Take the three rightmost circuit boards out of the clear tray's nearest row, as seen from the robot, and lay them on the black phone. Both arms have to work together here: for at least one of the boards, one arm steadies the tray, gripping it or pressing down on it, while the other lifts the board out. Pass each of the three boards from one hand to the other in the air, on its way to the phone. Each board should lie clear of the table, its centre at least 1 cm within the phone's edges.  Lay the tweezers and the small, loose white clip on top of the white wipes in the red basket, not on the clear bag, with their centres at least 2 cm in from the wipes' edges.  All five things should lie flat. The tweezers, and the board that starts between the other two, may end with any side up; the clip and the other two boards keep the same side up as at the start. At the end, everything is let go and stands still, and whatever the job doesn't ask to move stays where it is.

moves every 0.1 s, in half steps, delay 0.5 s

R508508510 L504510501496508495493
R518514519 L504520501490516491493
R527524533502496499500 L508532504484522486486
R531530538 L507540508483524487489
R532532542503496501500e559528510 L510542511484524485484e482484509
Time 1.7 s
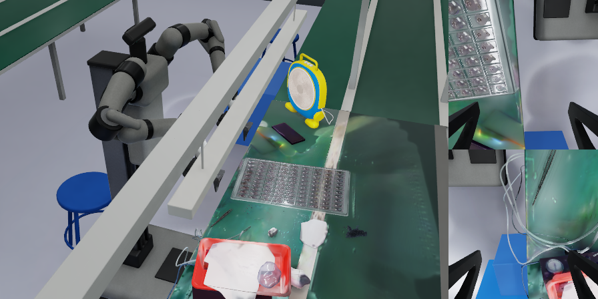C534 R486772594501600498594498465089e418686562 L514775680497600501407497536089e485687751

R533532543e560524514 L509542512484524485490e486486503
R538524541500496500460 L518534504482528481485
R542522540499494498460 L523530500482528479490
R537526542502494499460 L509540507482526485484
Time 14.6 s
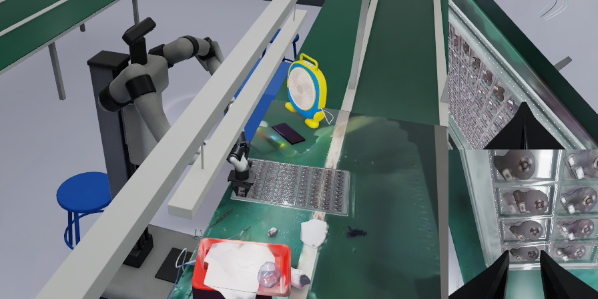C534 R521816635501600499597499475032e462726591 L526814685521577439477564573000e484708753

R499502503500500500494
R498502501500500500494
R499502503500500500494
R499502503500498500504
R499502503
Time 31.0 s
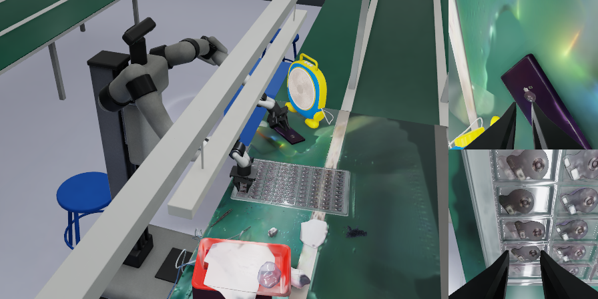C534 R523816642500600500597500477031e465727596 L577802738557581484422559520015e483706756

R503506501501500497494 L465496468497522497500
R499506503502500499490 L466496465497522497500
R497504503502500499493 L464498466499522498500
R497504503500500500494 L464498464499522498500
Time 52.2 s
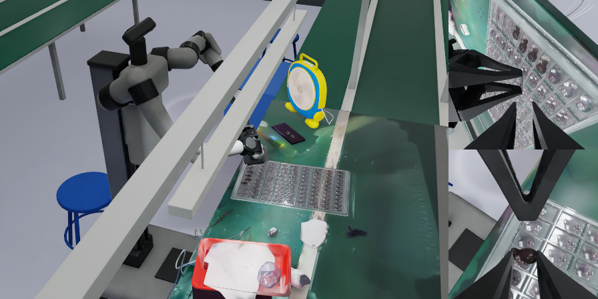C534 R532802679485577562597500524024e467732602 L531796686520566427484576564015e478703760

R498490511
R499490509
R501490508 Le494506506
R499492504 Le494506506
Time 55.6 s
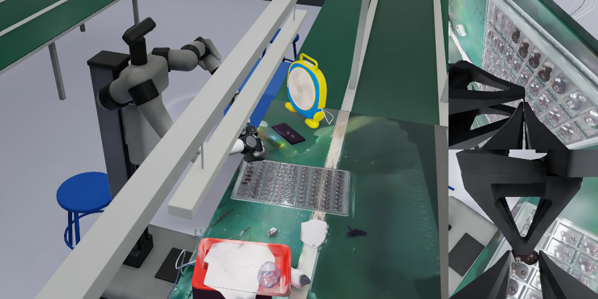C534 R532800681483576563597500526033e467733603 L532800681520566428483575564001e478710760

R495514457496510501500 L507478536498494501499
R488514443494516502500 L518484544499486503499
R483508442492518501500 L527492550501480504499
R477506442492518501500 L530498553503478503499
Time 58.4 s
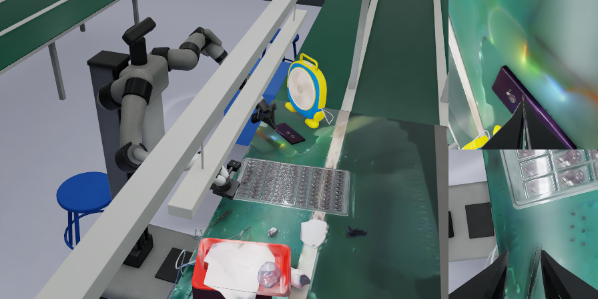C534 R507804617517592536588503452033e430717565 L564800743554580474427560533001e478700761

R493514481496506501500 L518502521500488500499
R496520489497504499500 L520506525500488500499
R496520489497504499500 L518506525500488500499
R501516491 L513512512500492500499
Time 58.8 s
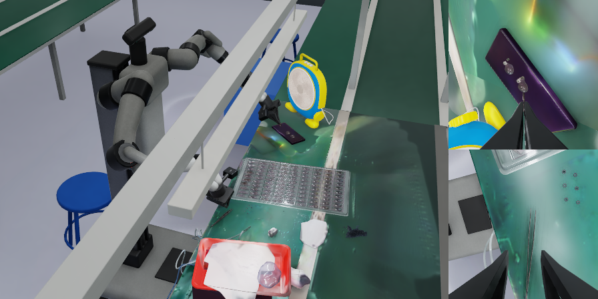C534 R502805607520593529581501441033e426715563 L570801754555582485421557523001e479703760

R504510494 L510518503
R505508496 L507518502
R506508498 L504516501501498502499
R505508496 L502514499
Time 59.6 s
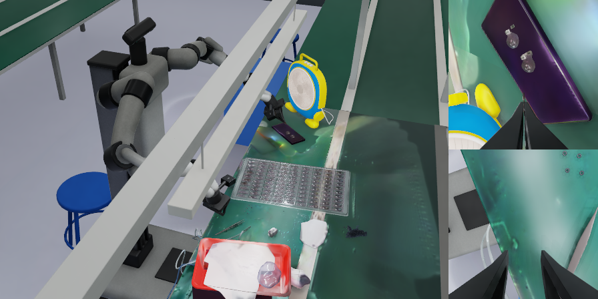C534 R500810603520594527578501438033e424716563 L576805760556583491419556515001e480710759

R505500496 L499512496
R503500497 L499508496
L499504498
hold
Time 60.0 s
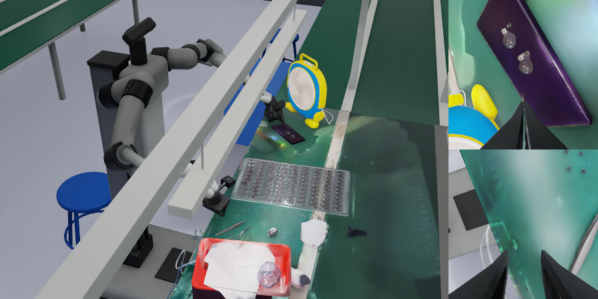C534 R500810603520594527578501438033e424716563 L576806761556583492419556515001e480712758

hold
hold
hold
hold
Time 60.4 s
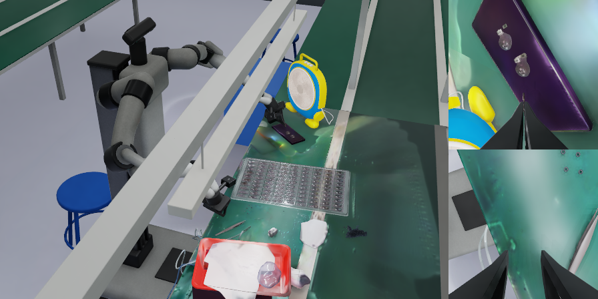C534 R501810603521594526578500438033e424716563 L576808760556583492419556515001e480714758

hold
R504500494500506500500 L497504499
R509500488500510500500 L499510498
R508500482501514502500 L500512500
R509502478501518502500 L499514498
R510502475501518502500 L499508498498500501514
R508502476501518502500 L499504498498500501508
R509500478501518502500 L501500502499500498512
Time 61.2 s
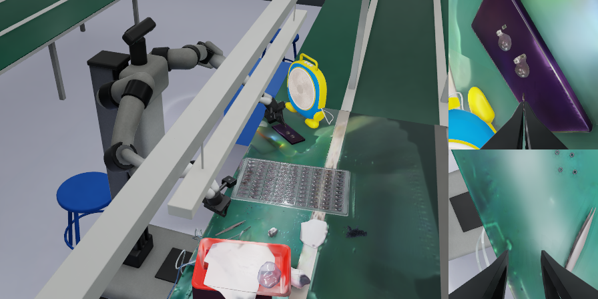C534 R502810602523594525576499436033e424717563 L576808760556583492419556515001e480715757

R511500477501518502500 L498500501499500498507
R511502477501518502500
R511502477501518502500
R507504483501516504500 L500496500
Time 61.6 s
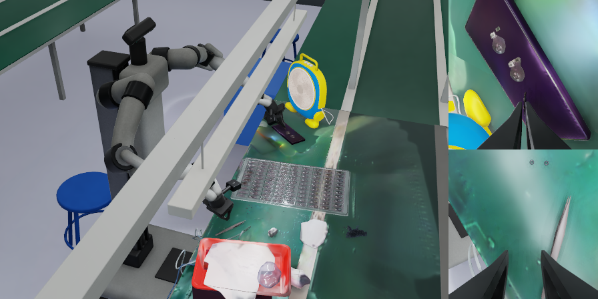C534 R505809596526594522568499426033e424718563 L576810760555583491419556515009e480717757

R505506485503514503500 L496494499
R502512493503506501500 L486484503
R497514499 L477478506
R498510505 L477454513
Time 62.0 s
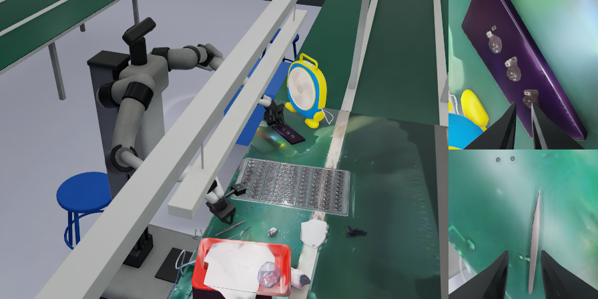C534 R508809591529594519558498418033e424720564 L576811760555583491418556515015e480716757

R498502507 L481436513
R498500505 L492444513
R498500505 L501448515
R498500505 L496456506
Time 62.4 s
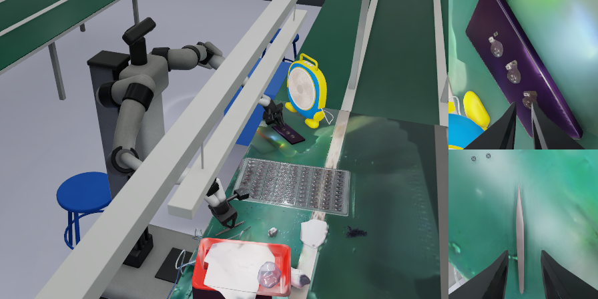C534 R510811588530594517552499415033e425721564 L573809759555583489419556515015e480712758

R498500505 L494462502
L501462508
L502468506
L499478504
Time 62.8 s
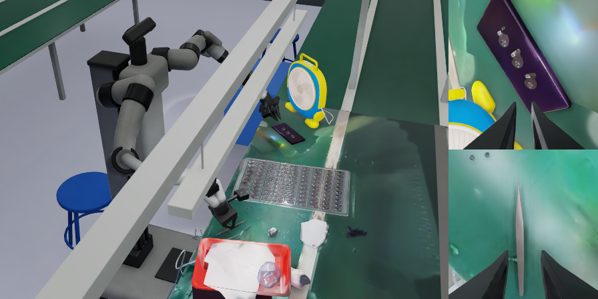C534 R510811588530594517553499415033e425722564 L569799761555583490418556515015e478700761

L501482502
L501482502
L500484500
L501484502
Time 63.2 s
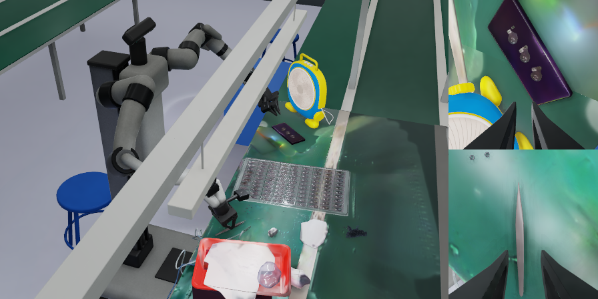C534 R510811588530594517553499415033e425722564 L568793761555583490418556516015e478694761

L501486502
L501486502
L502488499
L502492499
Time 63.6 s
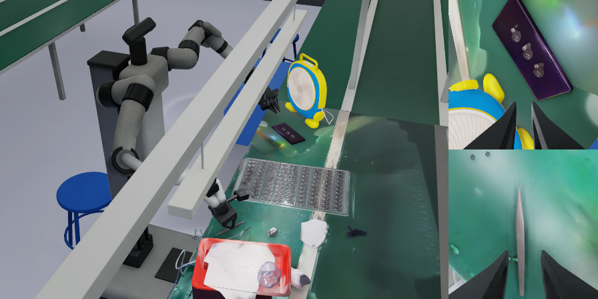C534 R510811588530594517553499415033e425722564 L568791761555583490418556516015e478691761

L502494499
hold
hold
hold
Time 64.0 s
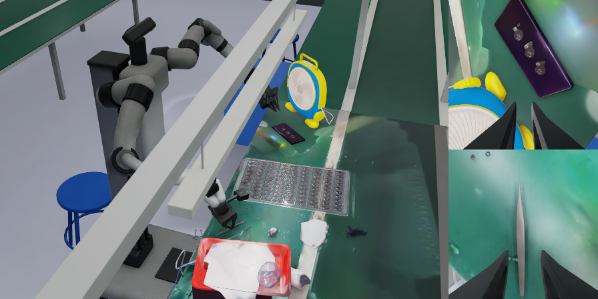C534 R509811588530594517553499415033e425722564 L568789761555583490418556516015e477690761

hold
hold
hold
R501506504
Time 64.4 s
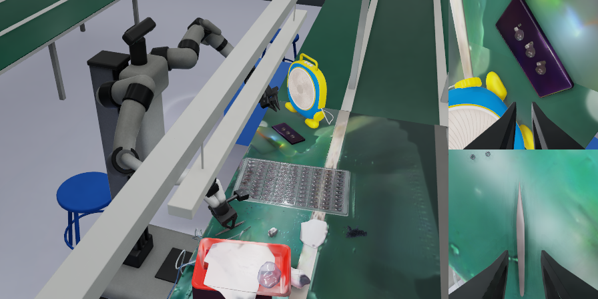C534 R509811588530594517553499415033e425722564 L568788761555583490419556515015e477689761

R501512508500498500500
R502520510
R500524506500498500500
R499522504
R502518506
R501510502500498500483
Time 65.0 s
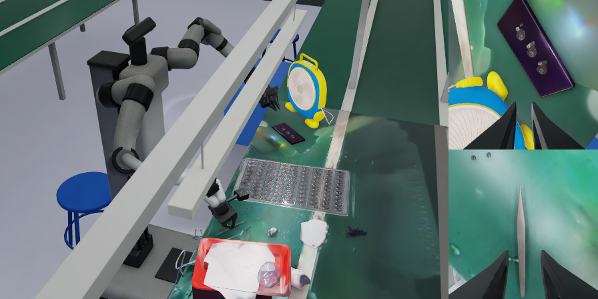C534 R510812589530594518553499415033e425722565 L568788761555583490419556515015e477689761

R501504502500498500483
R502500499500500500493
R502502499
hold
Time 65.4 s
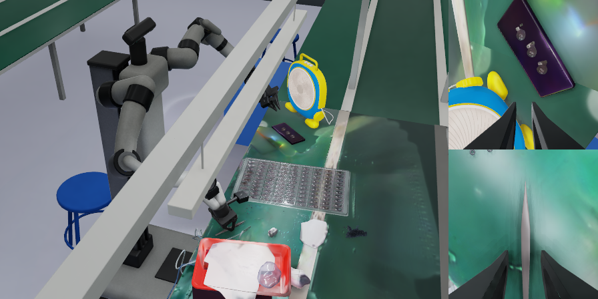C534 R509816590529594518554499416028e426724566 L568788761555583490419556515015e477689761

hold
R502500499500500500485
R502500499500500500485
R500502500500500500493
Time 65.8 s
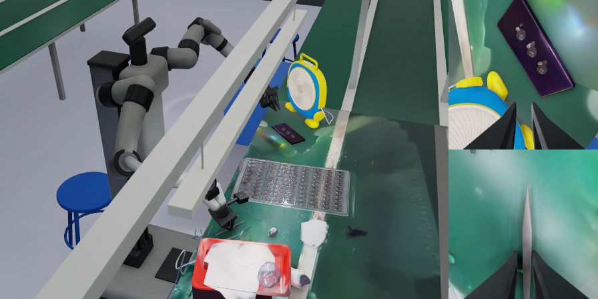C534 R510816590529594518554500416015e426725566 L568788761555583490419556515015e477689761

R500502500500500500493
R500502500500500500493
hold
hold
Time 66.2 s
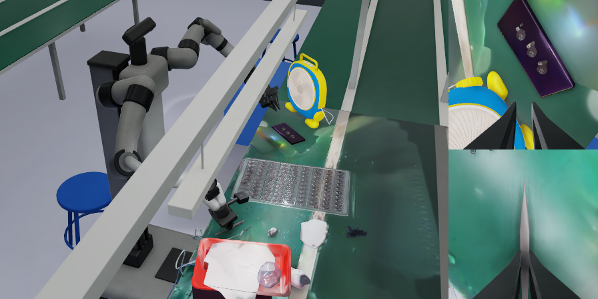C534 R510816590529594518554500416008e426725566 L568788761555583490419556515015e477689761

R500492500
R500484500
R499456498
R501432497
R505424492
R505430490
R501460491
R502484493
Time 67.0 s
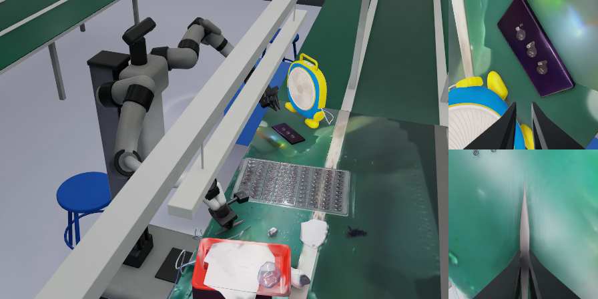C534 R509814591528594520555502416008e426723565 L568788761555583490419556515015e477689761

R499496496
R499496498
R499496498
R499496498
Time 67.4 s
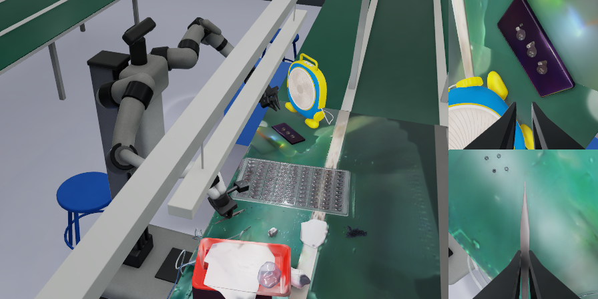C534 R510802591528594519555500416007e425717563 L568788761555583490419556515015e477689761

hold
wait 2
R501490491500502500493
R501482485500504500493
R505460462497510499493
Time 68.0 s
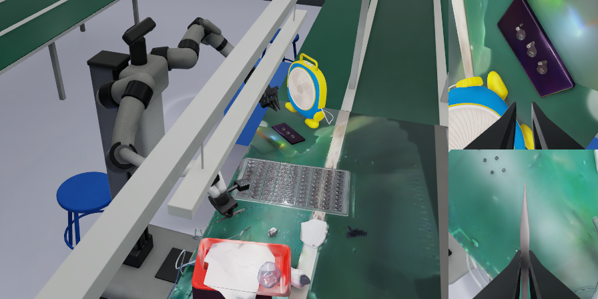C534 R509802590528594519555500416007e424716563 L568788761555583490419556515015e477689761

R509444448497514499493
R513438436497514499493
R508442435499514498493
R506460440500512500493
R506478440500510500493
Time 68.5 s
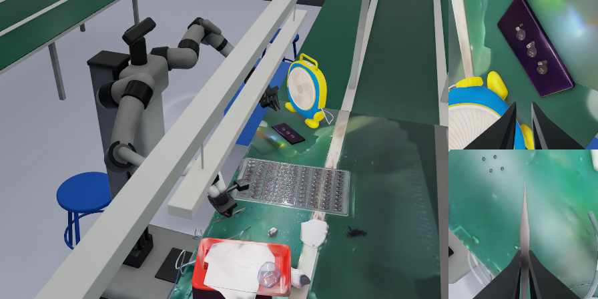C534 R509798588528594518552501414007e423713562 L568788761555583490419556515015e477689761

R505496443501508502493
R505500443500506500493
R509500442499506498493
R510498441499506498493
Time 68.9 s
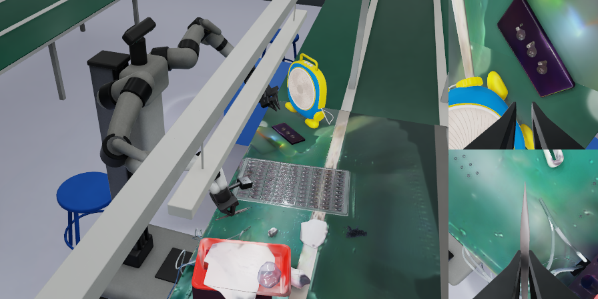C534 R511787575531594514543499410007e422707560 L568788761555583490419556515015e477689761

R510500441500506500493
R512498445500506500493
R513498447
R514498450501504497493
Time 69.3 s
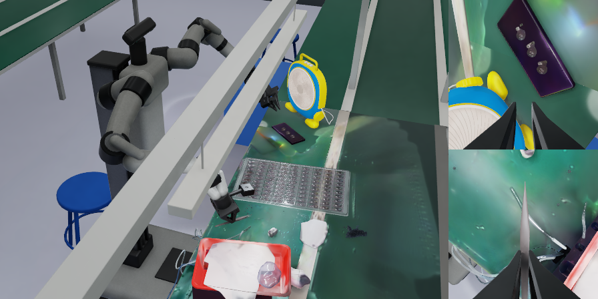C534 R512787565531594513538500408007e421705559 L568788761555583490419556515015e477689761

R513500447501506497493
R513500448499506498493
R513500448
R514498450501504497493
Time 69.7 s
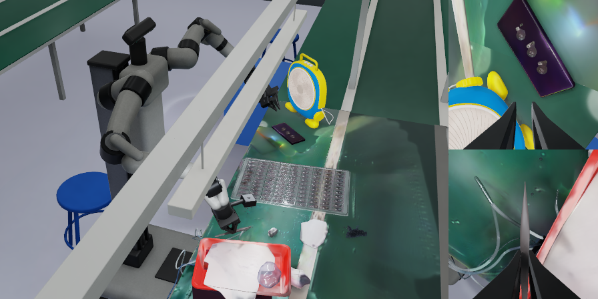C534 R513787552531595511534500406007e422705559 L568788761555583490419556515015e477689761

R513502453
R512506462502504499493
R511506477
R510508486
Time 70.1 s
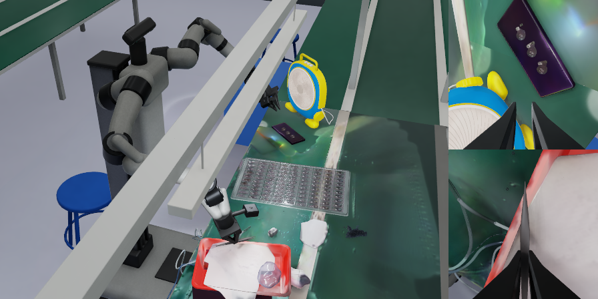C534 R514788541531595509530500405007e424706560 L568788761555583490419556515015e477689761

R510510488
R507514489
R506512494
R505510496
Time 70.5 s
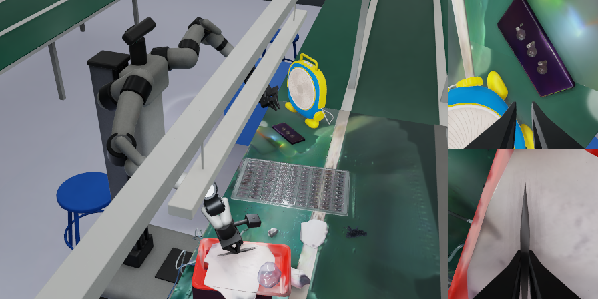C534 R515789532531595509526500403007e427707560 L568788761555583490419556515015e477689761

R503508497
R503508497
R504510499
R502512499
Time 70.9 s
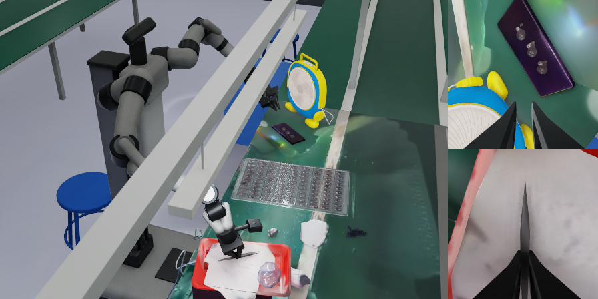C534 R516791530532594509526500404007e429709561 L568788761555583490419556515015e477689761

R502512499
R502508499
R503504503
hold
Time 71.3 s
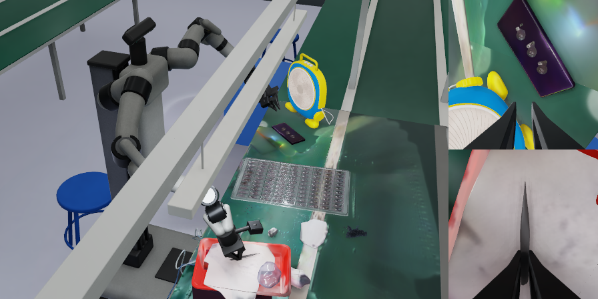C534 R516792528532594508526500404007e430710561 L568788761555583490419556515015e477689761

hold
hold
R501504502
R501508502
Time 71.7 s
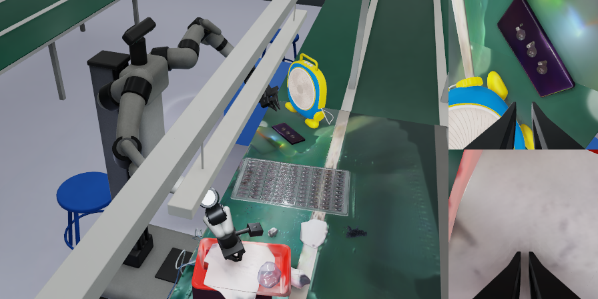C534 R516793528532594509526500404007e430711562 L568788761555583490419556515015e477689761

R498508501500500500514
R500504500500500500514
R500502500500500500512
hold
R498496501
R498488501
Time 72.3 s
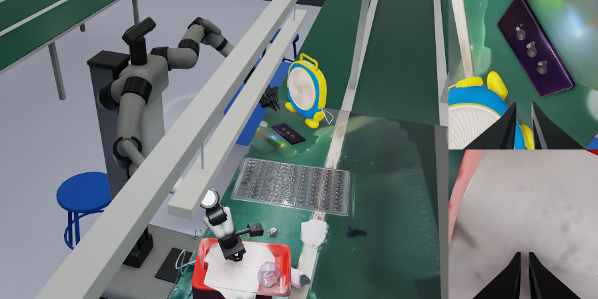C534 R517794528533594509527500404009e431711562 L568788761555583490419556515015e477689761

R502466506
R506444511
R518440519497494499500
R521448529497488499500
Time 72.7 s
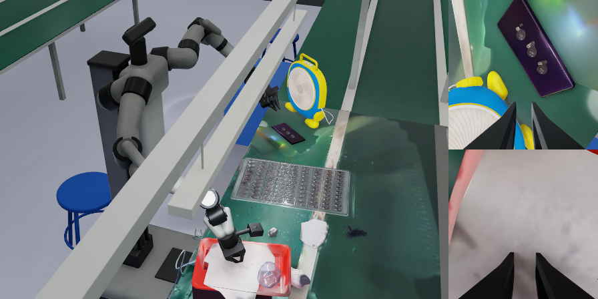C534 R517794529533594509527500404020e430710562 L568788761555583490419556515015e477689761

R522476543500480500507
R523492547501476502507
R528496547500474500508
R535496555501474497506
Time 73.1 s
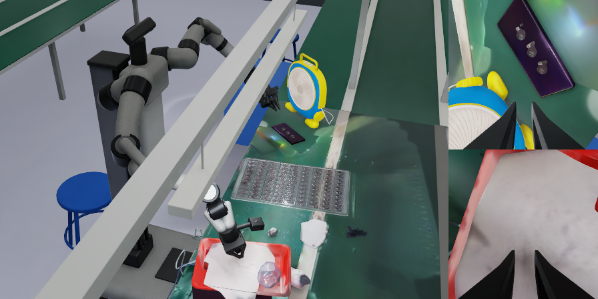C534 R519784532533594510529499404020e430707561 L568788761555583490419556515015e477689761

R534494552499474498508
R532494554500472500505
R533494556500472500507
R534494552499474498505
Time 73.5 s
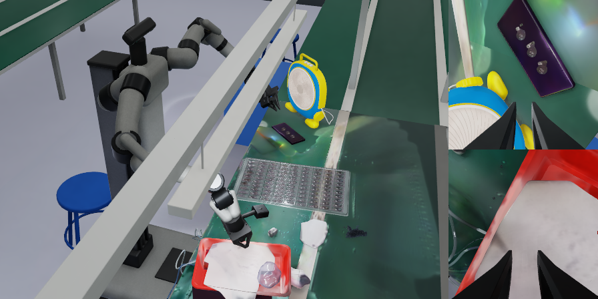C534 R522783539530594514542500409028e431705561 L568788761555583490419556515015e477689761

R530496549500474500507
R528500549500474500505
R528504547500480500506
R528510547500484500500
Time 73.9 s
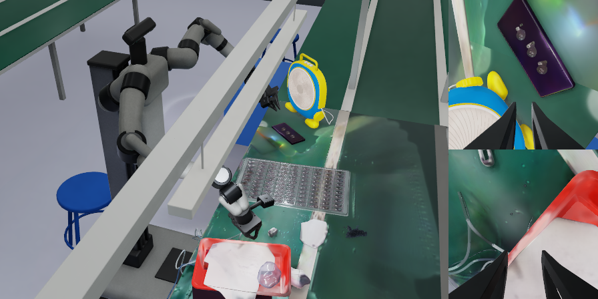C534 R529782550527594520559500419036e435706563 L568788761555583490419556515015e477689761

R524522542500490500500
R523530541
R523536539
R521542539
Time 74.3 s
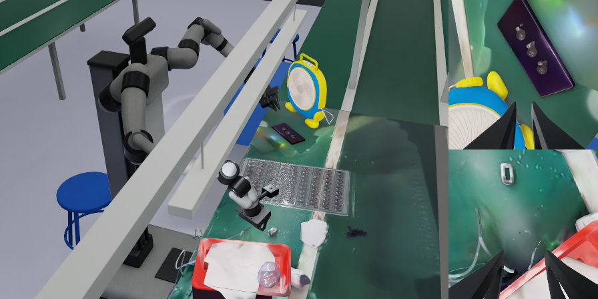C534 R535783560524594524572499431044e440708565 L568788761555583490419556515015e477689761

R518544538
R520540537
R519538534
R515536531
